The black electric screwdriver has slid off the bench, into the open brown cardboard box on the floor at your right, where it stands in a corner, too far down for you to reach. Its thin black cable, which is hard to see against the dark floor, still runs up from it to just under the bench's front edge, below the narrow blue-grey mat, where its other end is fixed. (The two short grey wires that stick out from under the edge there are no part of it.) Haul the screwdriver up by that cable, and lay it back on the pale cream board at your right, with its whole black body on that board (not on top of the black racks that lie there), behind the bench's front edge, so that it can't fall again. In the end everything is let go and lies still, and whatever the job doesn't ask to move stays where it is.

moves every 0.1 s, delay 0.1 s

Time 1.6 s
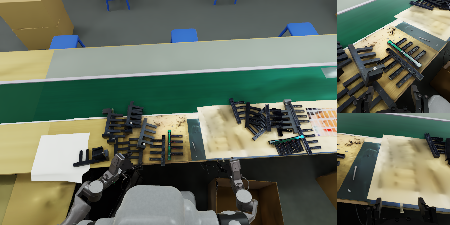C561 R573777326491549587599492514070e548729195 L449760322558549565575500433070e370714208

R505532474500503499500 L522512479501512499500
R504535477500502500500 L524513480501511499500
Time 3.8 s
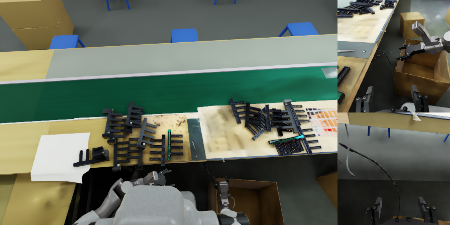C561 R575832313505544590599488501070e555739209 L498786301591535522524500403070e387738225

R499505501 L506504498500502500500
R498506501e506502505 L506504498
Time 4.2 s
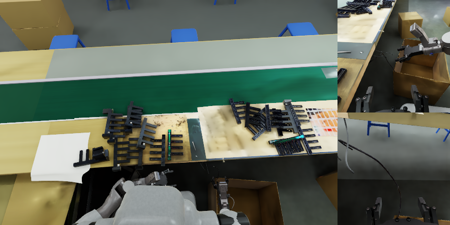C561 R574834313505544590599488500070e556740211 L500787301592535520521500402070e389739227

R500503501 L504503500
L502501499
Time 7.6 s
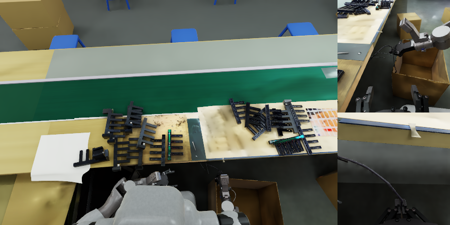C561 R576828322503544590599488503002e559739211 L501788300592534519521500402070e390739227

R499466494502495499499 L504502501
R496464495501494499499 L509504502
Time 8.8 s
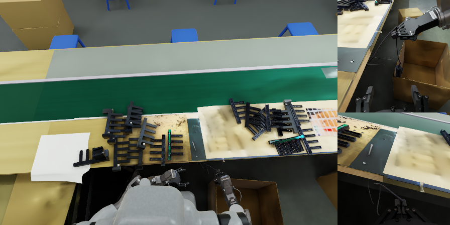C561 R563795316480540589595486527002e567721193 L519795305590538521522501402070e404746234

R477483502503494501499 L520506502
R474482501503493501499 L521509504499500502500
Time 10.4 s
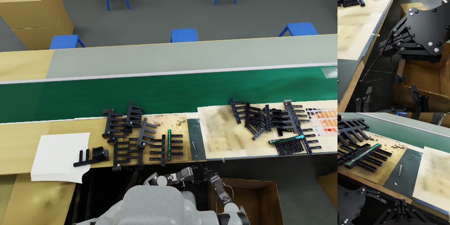C561 R543784316463535586589486544002e568718190 L538801309588542521523501403070e420749243

R497495502
R497495502
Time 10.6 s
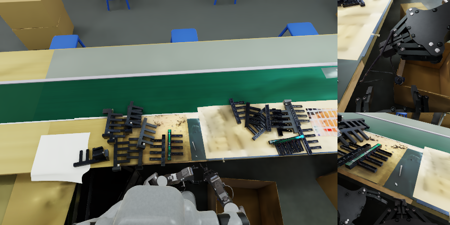C561 R543784316463535586589486544002e568718190 L538802309588542521523501403070e420749243

R497495502
R498495502
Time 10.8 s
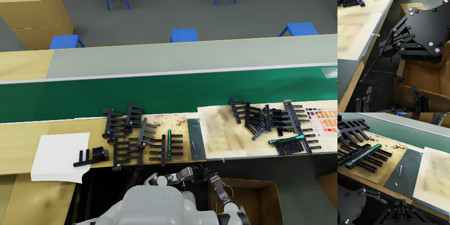C561 R543783316463535586589486544002e568718190 L538802309588542521523501403070e420749243

R498496501
R499497501
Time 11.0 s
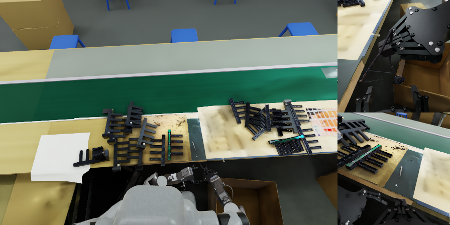C561 R543783316463535586589486544002e568718190 L538802309588542521523501403070e420749243

hold
hold
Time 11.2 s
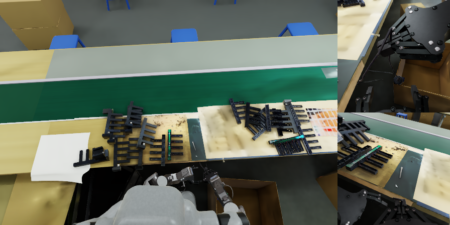C561 R543782316463534586589486544002e568718190 L538802309588542521523501403070e420749243

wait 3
L505502500500500501495
L511504501500500501495
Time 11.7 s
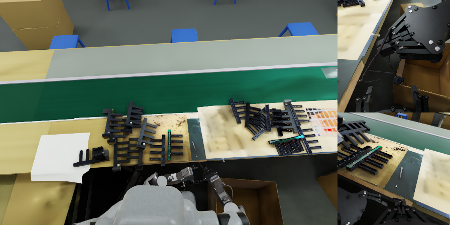C561 R542782316462534586589486544002e568718190 L538802309588542521523501403070e420749244

L520507502500500500486
L525509503500500500489
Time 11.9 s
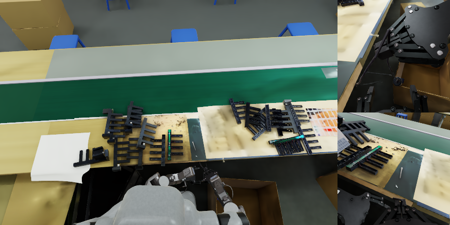C561 R542782316462534586589486544002e568718190 L541803309588542521523500403064e423749245

L516506501500500501493
L514505502500500501490e509498513
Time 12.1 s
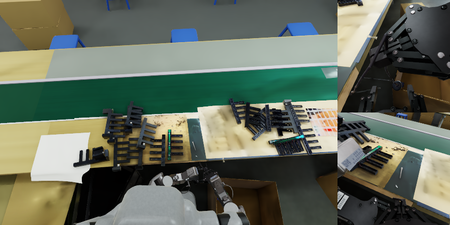C561 R542782316462534586589486544002e568718190 L546804310588542521524500403056e427749246

L515508503500500500491e510497516
L513505502501501500494
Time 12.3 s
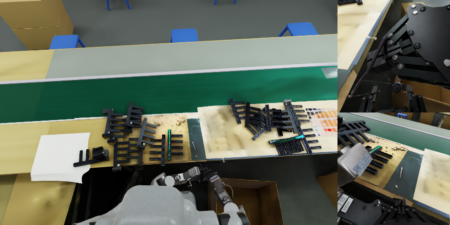C561 R542782316462534586589486544002e568718190 L549806310588542522524500403050e429749248

L510505502500500501489
L510505502500500501490
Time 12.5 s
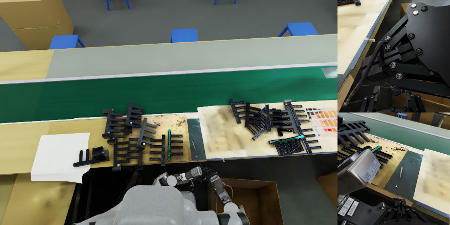C561 R543782316462534586589486544002e568718190 L551807310588543521524500403045e431748251

L509504502500500500494
L507504502e504497512
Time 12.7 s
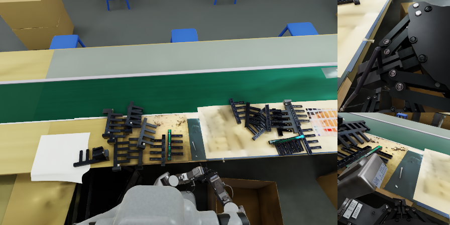C561 R543782316462534586589486544002e568718190 L553807311588543521524500403038e433748252

L504502502e500497512
L504502501501501501494
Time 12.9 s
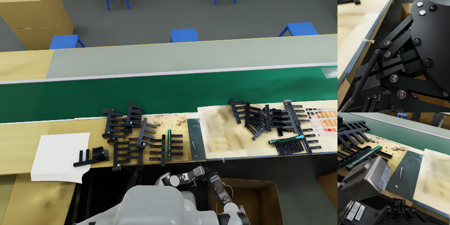C561 R543782316462534586589486544002e568718190 L555808311588542522525499403037e434748253

L504503502501501501494
L506503502
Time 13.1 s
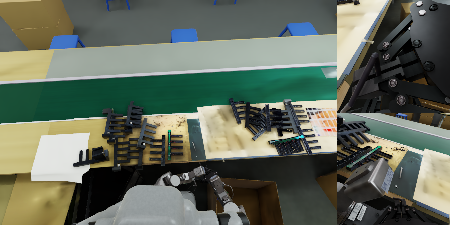C561 R543782316462534586589486544002e568718190 L555809311588543521524500403034e435747255

L505502502
L502502501500500500468
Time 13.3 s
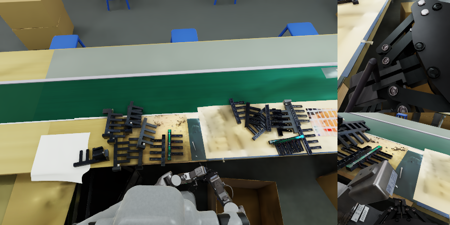C561 R543782316462534586589486544002e568718190 L556809311588543521524500403032e436747256

L500501501500500500468e498499506
L500500501500500500481e497499505
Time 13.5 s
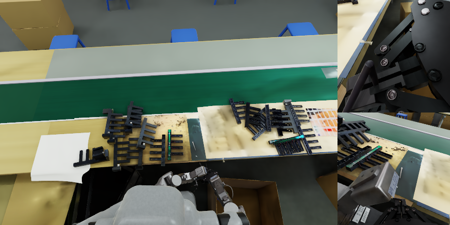C561 R542782316462534586589486544002e568718190 L557809311588543521524499403011e437747256

hold
hold
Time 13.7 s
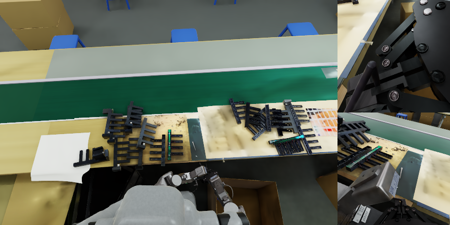C561 R542782316462534586589486544002e568718190 L557809312588543521524500403002e436746257

hold
hold
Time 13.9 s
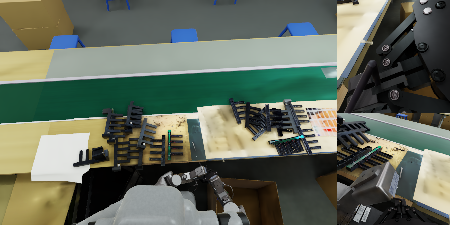C561 R542782316462534586589486544002e568718190 L557809312588543521524500403002e436746257

hold
hold
hold
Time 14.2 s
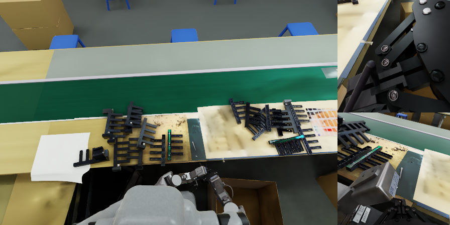C561 R542782316462534586589486544002e568718190 L557809312588543521524500403002e436746257

hold
R500501500500500500516
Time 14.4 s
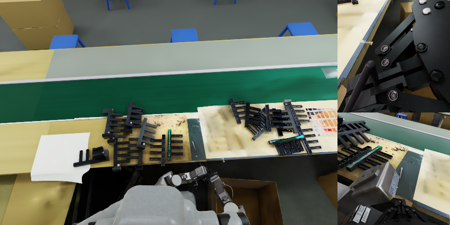C561 R542782316462534586589486544002e568718190 L557809312588543521524500403002e436746257

R500501500500500500516
R500502499500500500511
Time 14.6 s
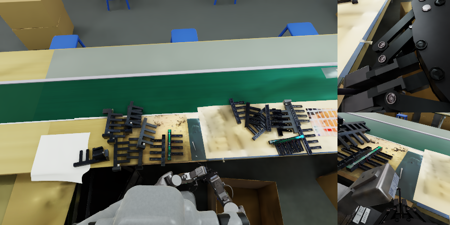C561 R542782316462534586589486544010e568718190 L557810311588543521523500403002e436746257

R500502499
R500502499
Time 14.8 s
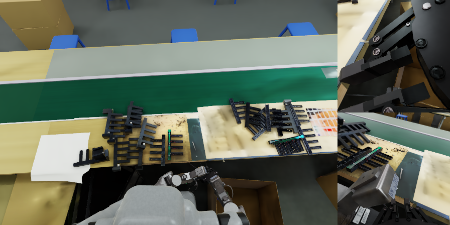C561 R542782316462533586589486544016e568718190 L557810311588543521523500403002e436746257

hold
hold
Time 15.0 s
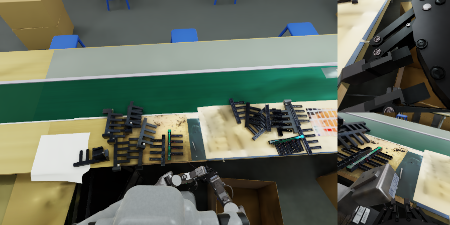C561 R542782316462533586589486544016e568718190 L557810311588543521523500403002e436746257

R505501494499500500505
R509500489499500500505
R517498480500500500513
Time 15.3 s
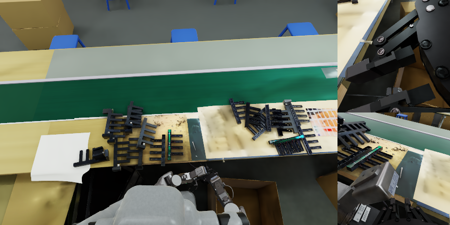C561 R543782315462534586589487544019e568717190 L557810311588543521523500403002e436746257

R523498474500500500511
R517501480499501499507
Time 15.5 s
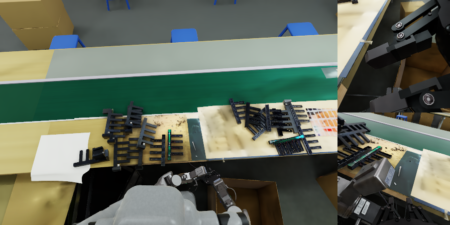C561 R547781311462533586589487544027e569714188 L557810311588543521523500403002e436746257

R518505481499501499517 L501494501e495498508
R522506478500501500516 L502489502501501499498e494498510
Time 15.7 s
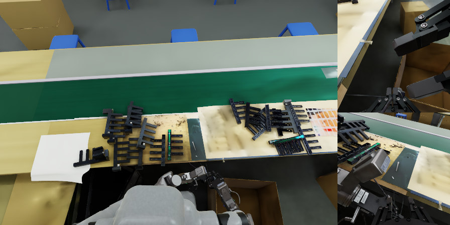C561 R550781308462533586589487544034e570711187 L557809312588543521524499403002e436746258

R526510475499501500510 L503488501502502499498
R524518481500505502511 L505482502501502498498
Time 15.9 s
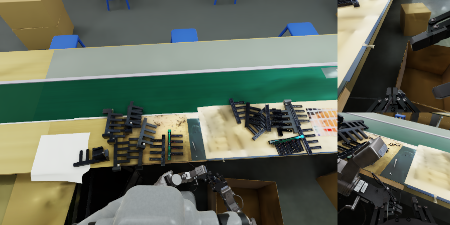C561 R555782303463533587589487543045e570709186 L557807312588542521523500403002e435746259

R525526486501510505510 L506474504501503497498
R519524491501511506506 L506474506501503497498
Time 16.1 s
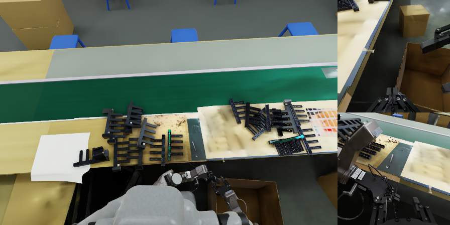C561 R560786300466532588591489539052e570709186 L558803313589541520522500402002e434746260

R515525495501510505510 L506472506501503497498e494496513
R516528497502511505510 L508467505501503497498e494495515
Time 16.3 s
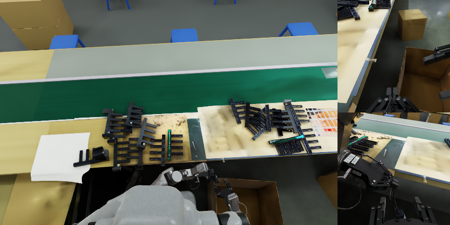C561 R564791298471530591594492532057e568713187 L560798314590539518520500402002e433745262

R516529498501510505506 L509466505502503498498
R511523500501508505507 L510466503
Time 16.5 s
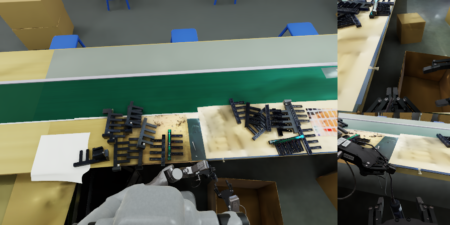C561 R567797298477528593597495525064e566717188 L561791315591537517518500402002e432744264

R508517503502507504506 L510465502
R505515503501507503500 L510465503
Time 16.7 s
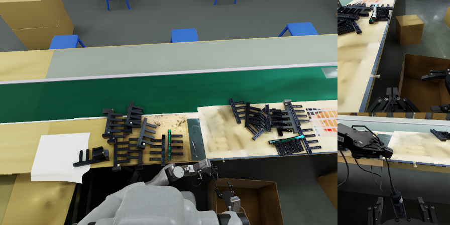C561 R569802298481527594598498520067e564720191 L563785316591537516517500402002e432743266

R504514505501504502500 L511463504
R503514507 L511462504e502492515
